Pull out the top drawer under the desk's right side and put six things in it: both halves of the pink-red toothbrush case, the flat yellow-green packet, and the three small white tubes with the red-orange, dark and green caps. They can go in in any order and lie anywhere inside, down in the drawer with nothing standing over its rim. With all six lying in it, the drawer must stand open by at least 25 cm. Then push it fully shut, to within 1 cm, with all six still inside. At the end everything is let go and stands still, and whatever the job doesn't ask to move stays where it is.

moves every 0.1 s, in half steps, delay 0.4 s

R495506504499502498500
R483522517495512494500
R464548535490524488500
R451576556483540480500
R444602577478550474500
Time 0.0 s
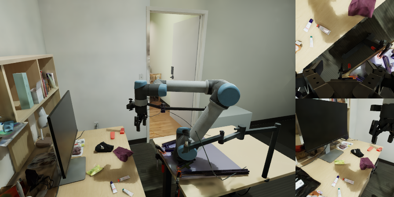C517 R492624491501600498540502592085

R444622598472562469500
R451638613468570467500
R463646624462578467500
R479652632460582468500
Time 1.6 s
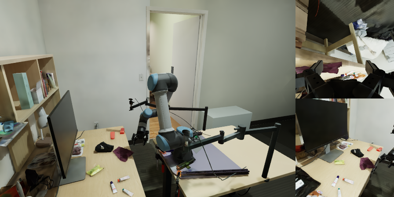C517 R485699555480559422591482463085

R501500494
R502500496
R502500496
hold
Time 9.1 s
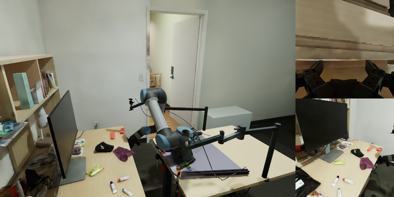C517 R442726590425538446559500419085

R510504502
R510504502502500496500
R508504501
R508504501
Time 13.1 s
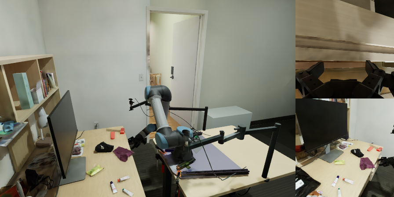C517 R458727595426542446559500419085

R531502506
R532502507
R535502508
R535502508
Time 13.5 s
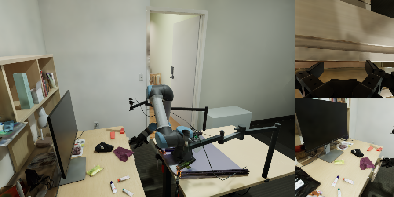C517 R464727596426542446559500419085

R535502508
R535502508
R531502506
R531502506
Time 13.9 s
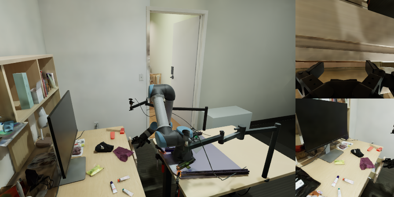C517 R469727597426542446559499419085

R532502507
R535502508
R535502508
R535502508
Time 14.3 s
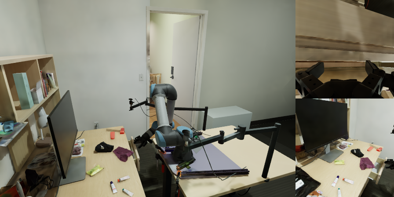C517 R474727599426542447559500419085

R535502508
R531502506
R531502506
R532502507
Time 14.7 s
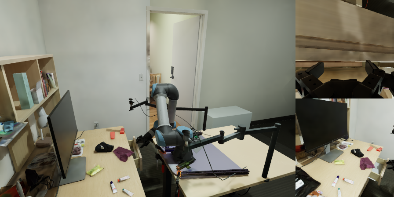C517 R480727600426542447559499419085

R535502508
R535502508
R535502508
R535502508
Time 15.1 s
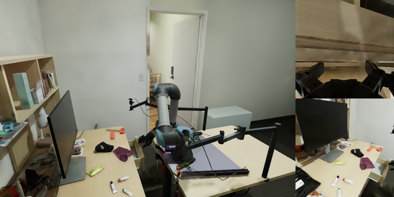C517 R485727601426542447559500419085

R529502507
R529502507
R532502507
R535502508
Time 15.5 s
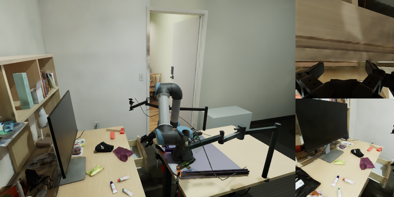C517 R491727603426542447558500419085

R536502509
R535502508
R535502508
R529502507
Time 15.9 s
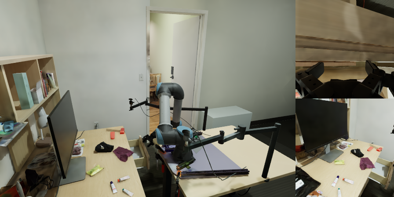C517 R496727604426542447558500419085

R519490505502498499500
R510478502503498497500
R503468500505498496500
R500468500
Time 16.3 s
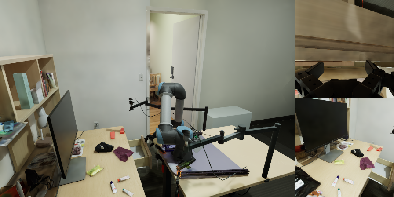C517 R502726605426542447558500419085

R497468500502500496463
R494468499502500496463
R493468498503500495465
R493470498502500496481
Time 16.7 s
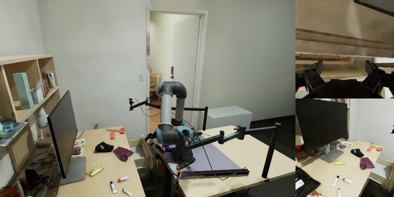C517 R503722606427544447559500419085

R496480498
R497492500
hold
hold
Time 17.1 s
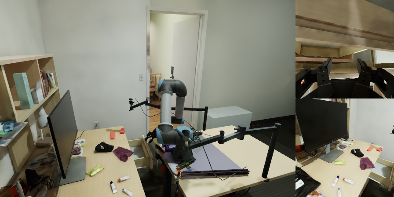C517 R502716606428546448559500419048

hold
R488494492500498500500
R457478473502492499500
R414456444502486499500
R374434407502478499500
R352418371503474500500
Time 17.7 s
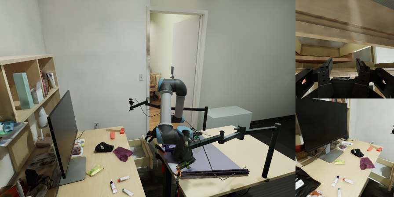C517 R502715606429547448559500419048

R347408336503470500500
R355404309501470502500
R373406293500468503500
R400414294500470503500
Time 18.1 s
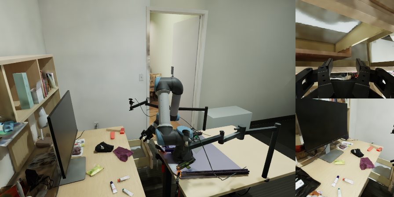C517 R483705591436548440568500427048

R428426313500472503500
R455442348498480501500
R475464401498486501500
R490484454
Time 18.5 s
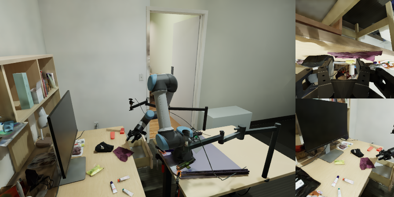C517 R459689556448547429581501441048

R498496488
hold
hold
hold
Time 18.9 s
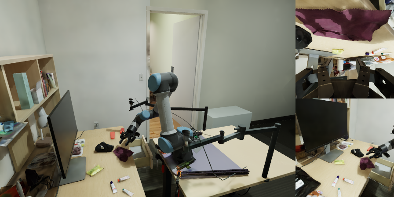C517 R453681535455547424587501450048

R499500493501498502500
R500504474506490501500
R499512446512478498500
R504518417519464495500
R507522396526454494500
R513524380532444495500
R516526372536438496500
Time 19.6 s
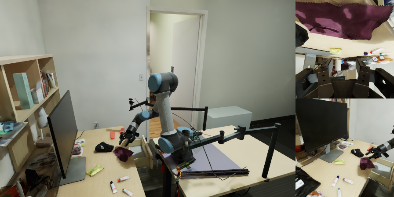C517 R453682531459549423589503455048

R521526366540432498500
R524524363544430503500
R526518365548428507500
R527512369549428512500
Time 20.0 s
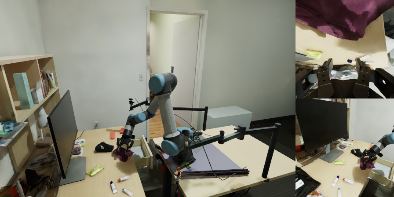C517 R456686511487564424599504486048

R526506372550430516500
R525500373546432521500
R523490377543436524500
R521482381539440528500
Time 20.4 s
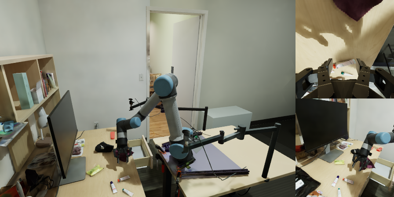C517 R461690486514583446595505532048

R521476387534448529500
R521474394529454528500
R520472405524462526500
R518474421519468523500
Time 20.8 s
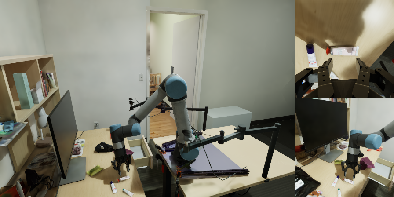C517 R466689464518596478573502568048

R513476440512476518500
R506484464507486512500
R502490483502494506500
R498496494
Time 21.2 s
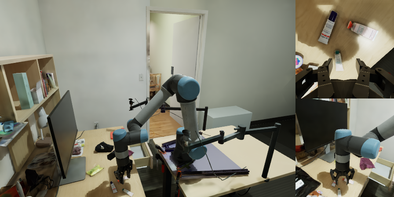C517 R470685446505600497553500585048

R496496498
R497498500
R497498500
hold
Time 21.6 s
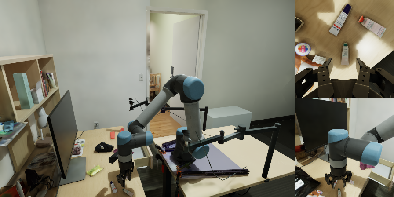C517 R472684442501600500548500588048

hold
R498534501
R498596504500506500500
R502624509500508500500
R504584507502506499500
R504530505
R504504502
R504506502
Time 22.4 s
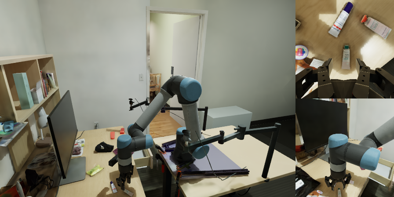C517 R471696442500600500550500587048

R504504502
R504504502
R503504500
R501502502
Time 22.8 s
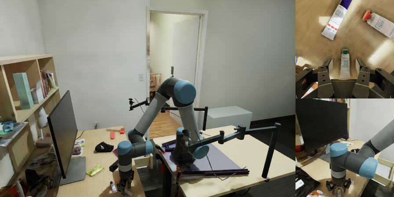C517 R471699443500600500550500586048

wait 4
R500500500500500500460
R500500500500500500460
R500500500500500500460
R500500500500500500470
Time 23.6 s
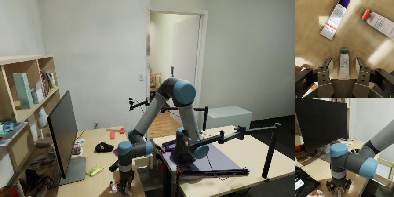C517 R471699443500600500550499586048

R500500500500500500486
R500500500500500500487
R500488500500500500487
R500476500500500500487
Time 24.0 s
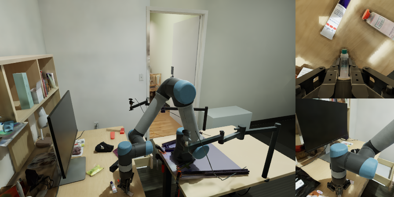C517 R471699443500600500550499586013

R500464500
R499464498
R496462498
R496462498
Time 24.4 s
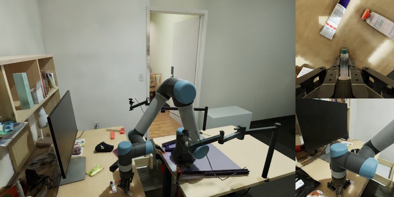C517 R472698443501600501550499586013

R496466498
R496478498
R496490498
R496494498
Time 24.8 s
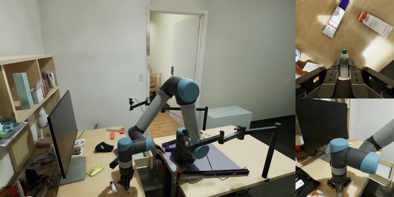C517 R472692443501600501550499586013

R496494498
R496496498
R496496498
R496496498
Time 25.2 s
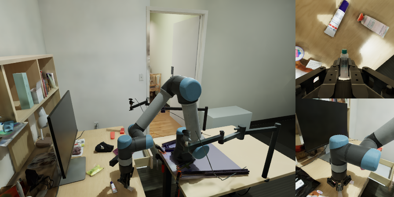C517 R472690443501600501550499586013

hold
hold
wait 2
R495500509500504500490
R478500536501516502490
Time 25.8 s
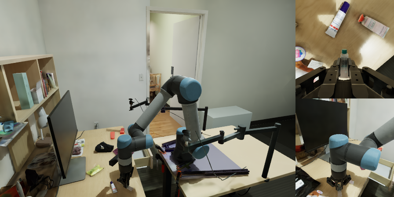C517 R471689443500600500551499586013

R453502578504532502490
R433502623507550502490
R422502666510564502490
R423502701511578504490
R431504733513586503490
R450504757514594501490
R474502773514598501490
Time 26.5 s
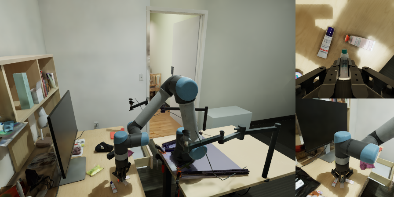C517 R460689462499600504572498570013

R502500781517602502490
R529500777517600502490
R556500762516598500490
R576500740516592500490
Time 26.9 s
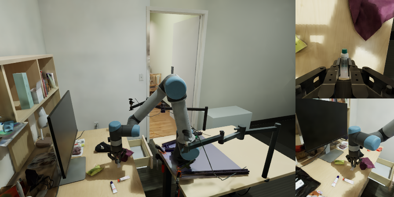C517 R450689506502599512598495520013

R592500715514584499490
R595500681514574499490
R590500644510560500490
R574500602507546499490
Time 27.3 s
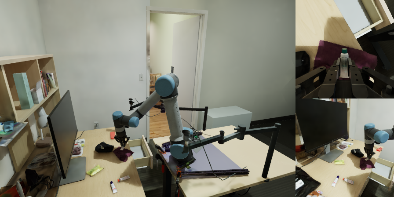C517 R457688554511598519591498459013

R549502563504528499490
R523502525502514499490
R507502505
R503504497
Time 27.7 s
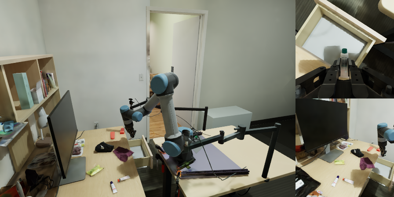C517 R472688582519596520568502427013

R503504500
R502504499
hold
R502502499
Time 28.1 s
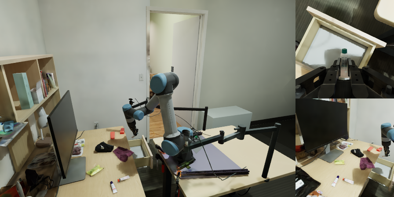C517 R475688586520596520564502423013

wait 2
R500520500497502500490
R498570501490510503490
R499636498479522507490
R504694492470534511490
R513724479466542512490
R523728465463544512490
R530706455465542511490
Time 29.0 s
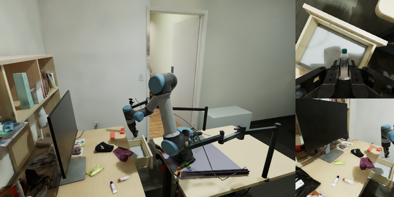C517 R475698586520597513559499420013

R529664453471536509490
R520604465482524507490
R510548481491512502490
R503512495
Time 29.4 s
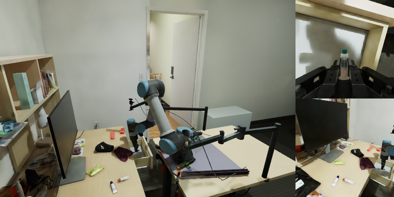C517 R478738580513598487537483409012

hold
hold
hold
R500500503501500502514
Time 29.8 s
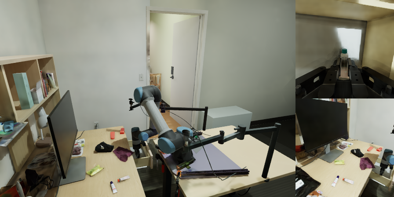C517 R481751576508597478528477407012

R500498503501500502512
R500488503500500500512
R500476500
R498466501
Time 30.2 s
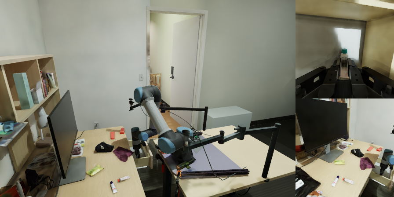C517 R481751576508597478528477407012

R498470501501500502529
R498476501501500502529
R498486501501500502527
R498490501500500500514
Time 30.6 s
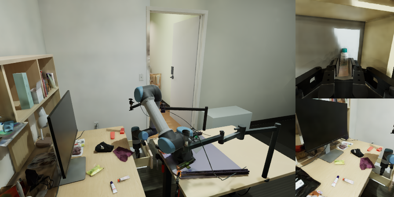C517 R481748576508597478528476407024

R500496500
hold
R497496503
R497496503
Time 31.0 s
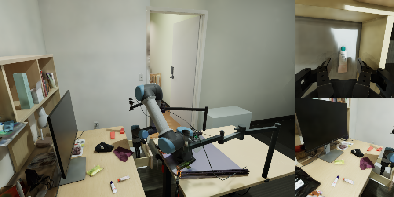C517 R481745576508597478528477407053

R498498501
hold
hold
R498492501501496502500
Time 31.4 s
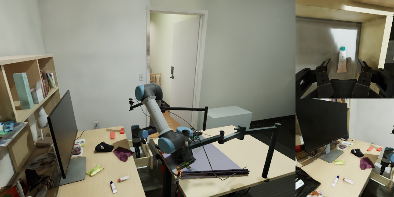C517 R481745576508597478528476407053

R494470505501486504500
R486438511501474507500
R482408512502462512500
R479384512503452513500
R479370507504444515500
R484362500504442515500
